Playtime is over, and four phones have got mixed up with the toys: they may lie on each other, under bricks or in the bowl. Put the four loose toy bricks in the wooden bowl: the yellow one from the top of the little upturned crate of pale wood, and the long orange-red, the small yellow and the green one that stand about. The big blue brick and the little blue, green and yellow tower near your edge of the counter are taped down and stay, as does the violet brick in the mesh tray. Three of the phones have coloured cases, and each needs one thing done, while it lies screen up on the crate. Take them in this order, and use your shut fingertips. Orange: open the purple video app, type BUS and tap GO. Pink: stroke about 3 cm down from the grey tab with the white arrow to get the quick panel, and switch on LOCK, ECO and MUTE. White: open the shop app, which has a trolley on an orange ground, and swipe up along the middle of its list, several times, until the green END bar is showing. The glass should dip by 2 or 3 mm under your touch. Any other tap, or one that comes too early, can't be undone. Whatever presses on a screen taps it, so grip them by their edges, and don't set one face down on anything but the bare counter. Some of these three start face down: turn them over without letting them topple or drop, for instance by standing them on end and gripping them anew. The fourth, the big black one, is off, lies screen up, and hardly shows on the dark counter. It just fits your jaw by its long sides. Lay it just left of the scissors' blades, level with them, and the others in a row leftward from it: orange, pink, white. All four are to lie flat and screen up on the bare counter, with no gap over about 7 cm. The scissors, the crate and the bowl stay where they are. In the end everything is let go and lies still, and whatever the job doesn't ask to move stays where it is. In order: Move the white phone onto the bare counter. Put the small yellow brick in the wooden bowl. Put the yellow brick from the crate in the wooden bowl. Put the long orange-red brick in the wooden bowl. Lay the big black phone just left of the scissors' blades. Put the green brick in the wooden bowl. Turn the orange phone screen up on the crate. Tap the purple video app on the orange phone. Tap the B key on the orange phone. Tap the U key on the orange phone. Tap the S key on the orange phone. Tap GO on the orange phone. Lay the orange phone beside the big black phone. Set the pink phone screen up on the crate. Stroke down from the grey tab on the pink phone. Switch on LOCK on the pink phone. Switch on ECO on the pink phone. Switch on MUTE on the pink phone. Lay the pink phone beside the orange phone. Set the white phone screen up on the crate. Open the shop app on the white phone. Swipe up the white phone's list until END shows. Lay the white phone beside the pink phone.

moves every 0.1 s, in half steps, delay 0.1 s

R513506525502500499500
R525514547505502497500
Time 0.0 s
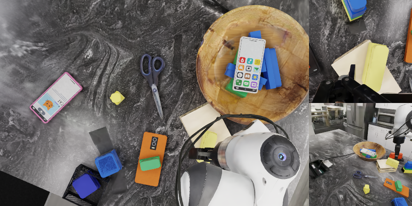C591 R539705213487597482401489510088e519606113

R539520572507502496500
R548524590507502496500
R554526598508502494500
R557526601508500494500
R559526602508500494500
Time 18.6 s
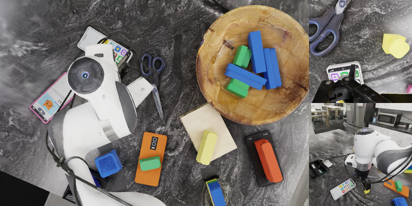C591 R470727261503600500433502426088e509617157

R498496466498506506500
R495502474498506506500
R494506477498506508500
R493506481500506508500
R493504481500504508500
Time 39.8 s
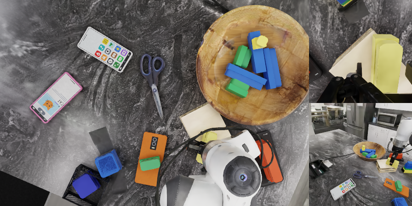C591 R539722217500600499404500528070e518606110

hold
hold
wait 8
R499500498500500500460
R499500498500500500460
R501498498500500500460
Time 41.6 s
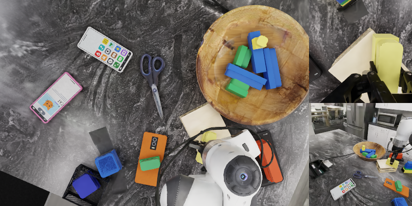C591 R539722217499600499404499528032e518606110

R500498500500500500469
R502498499
R502498499
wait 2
R502476499
R501452498
R501426498
R500410500
R505408512
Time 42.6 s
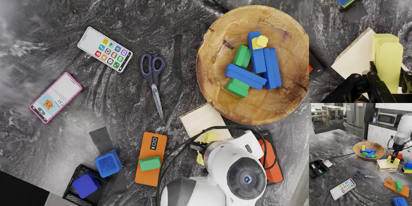C591 R539715217499600499404499528032e517606107

R507414525
R512446552500502500490
R517478574498504499490
R522504592496506499490
R518518577494506500490
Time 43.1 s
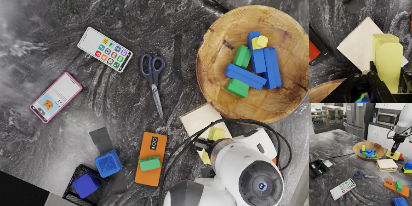C591 R540701223500600502404499529032e517607106

R520526586494506500490
R523526595496506501490
R526522608498506501490
R523520591
R523522595498506499490
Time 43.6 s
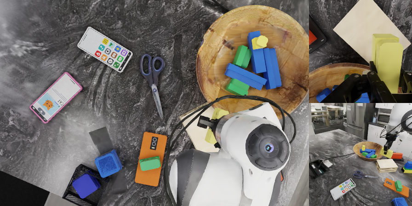C591 R543703236499600500405499531031e520606120

R526522600498508499490
R527522611498508499490
R523520591498506499490
R524524593498506499490
R525524595498506501490
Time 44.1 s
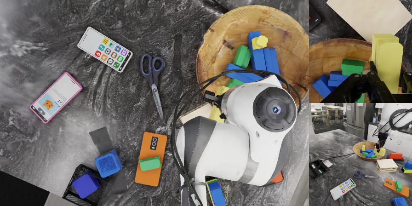C591 R546704250499600501406499533031e522608135

R527522604498506501490
R522522584496506501490
R524532587496506501490
R525540591496506501490
R527546598496508501490
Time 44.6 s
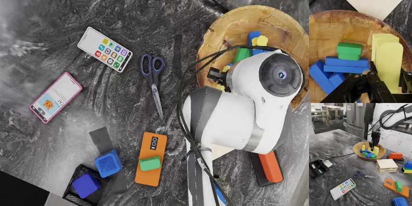C591 R549706264500600501407499536031e525612148

R522540580496506501490
R522550580496506501490
R521556582498506501490
R523564589498506501490
R520554571498506501490
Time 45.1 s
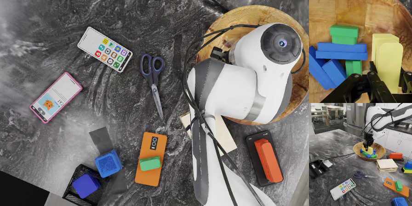C591 R552712277500600501407500538031e527619160

R519566556498506501490
R515572540
R512572531
R511560526
R509554524
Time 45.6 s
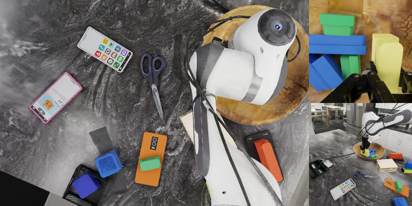C591 R553722283500600499408500539031e529625169

R508550521
R509546519
R507540517
R508538515
R507538512
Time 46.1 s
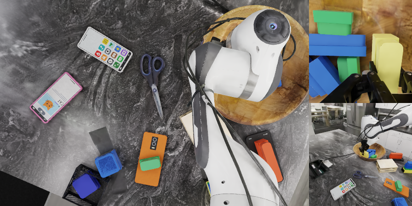C591 R554727284500600499408500539031e529627172

R507538512
R507540511
R507542511
R506536508
R506530508
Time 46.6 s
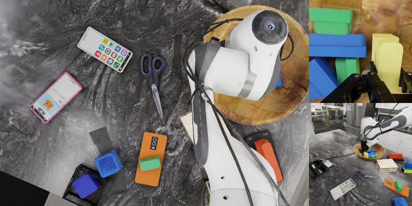C591 R554730285500600499408500539031e529628173

R506526508
R506522506
R506522506
R506522506
R505520506
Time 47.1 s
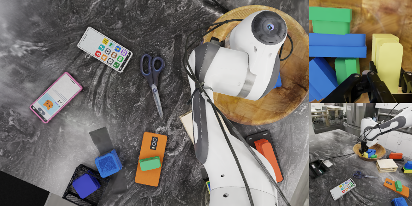C591 R554731285500600499408500540031e530629173

R503516503
R499508502
hold
R496498501
R496498501
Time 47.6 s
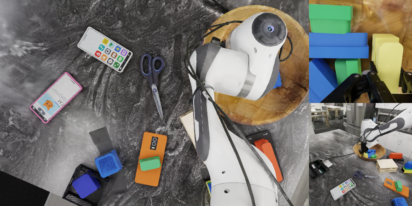C591 R555734286499600500409500541032e530630174

R496498501
R496498501
R496498501
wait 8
R498498501500500500515
R498500501500500500515
R498500499500500500515
R504500499498500499508
R514500496
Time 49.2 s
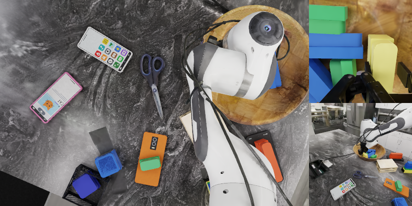C591 R553733287499600500408499540047e530630174

R516500496
R514500496
R509500497
R505500497
hold
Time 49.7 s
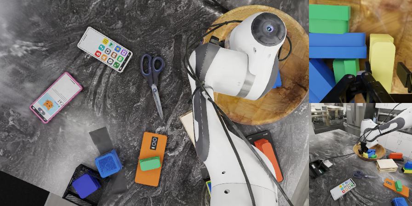C591 R554733286499600500409499541046e530630174

hold
R501476498
R500454500
R500428500
R501410498
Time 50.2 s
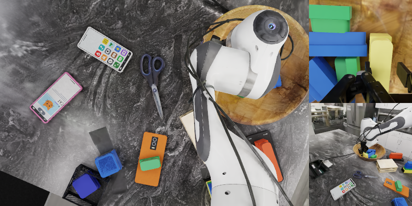C591 R555731286499600499409499541046e530629173

R509414471501492498540
R519426445501486498540
R529454419500480500540
R535478398500476500530
R537492386500474500520
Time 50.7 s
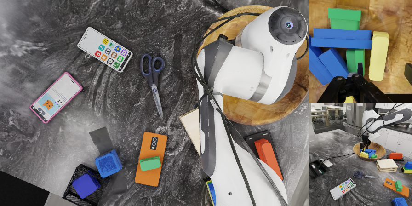C591 R558718282499600500407499536072e530624168

R523498411500480500511
R520498414502478499500
R520500414504476499500
R525500403507474498500
R521500423507480498500
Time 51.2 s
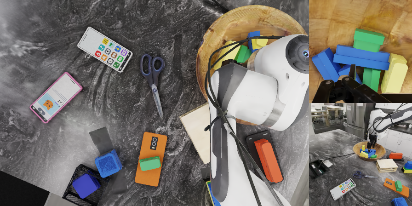C591 R564717267498600497403499524088e530618158

R523498417507478498500
R522498413505476497500
R527498404505474497500
R521498425505480497500
R522498421507478498500
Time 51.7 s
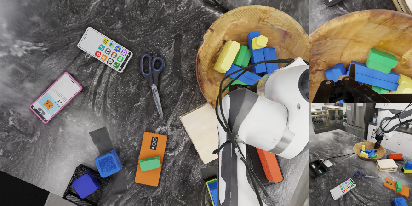C591 R569717254498600497401499512088e530613149

R525498418507476498500
R528500406507474498500
R523498425507480498500
R521498423507478498500
R523498419506476495500
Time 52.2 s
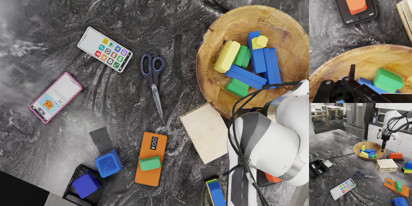C591 R575717240498600497400498501088e528609139

R528500408506474495500
R522500427506480495500
R525504424506478495500
R526508420506476495500
R532514409506472495500
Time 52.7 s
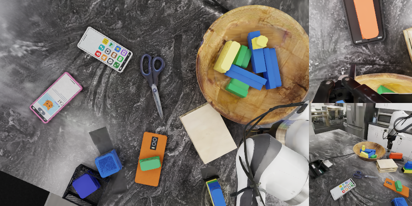C591 R579717228497600497401497489088e527607131

R524510428506478494500
R523510430506480494500
R520510433506480494500
R522512436506478494500
R521512439506480495500
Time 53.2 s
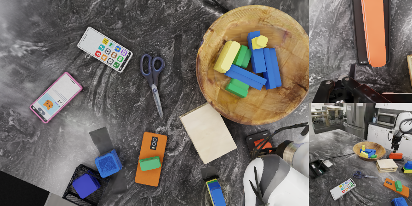C591 R584720215497600497402496478088e526606124

R518510447506482495500
R511506464506486494500
R508508473506488494500
R507512477504490493500
R507514477504490493500
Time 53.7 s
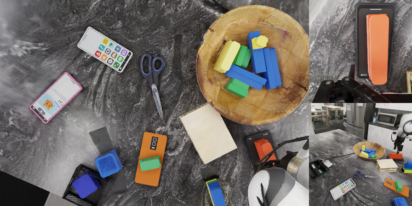C591 R587721208497600498404496472088e525606120

R509516478504492493500
R509516478504492495500
R508514480506492495500
R510512482506492494500
R508508486506492494500
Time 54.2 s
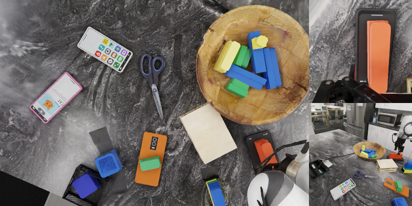C591 R588724205497600497405496470088e525606120

R505504489504494495500
R503502490504494495500
R502500492504494495500
R502500492504494495500
R502500492504494495500
R502500492504496495500
